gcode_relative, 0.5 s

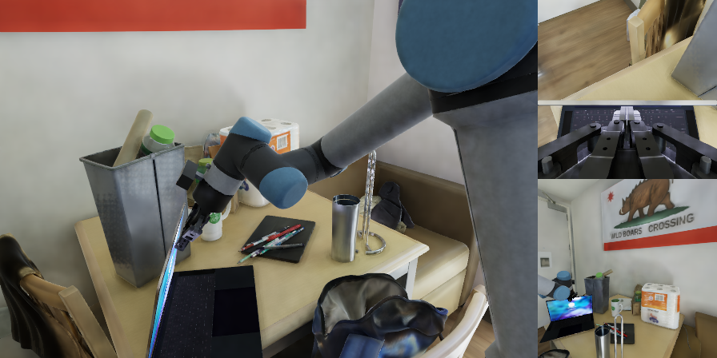R 584 340 215, 25 51 -82, 90 -44 0, 1. Camera -60 508 603, 80 -48 -36, -53 -85 -3

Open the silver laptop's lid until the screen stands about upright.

G91 G1 X8.6 Y17.3 Z2.7 A0.0 B0.0 C0.0 S0.0
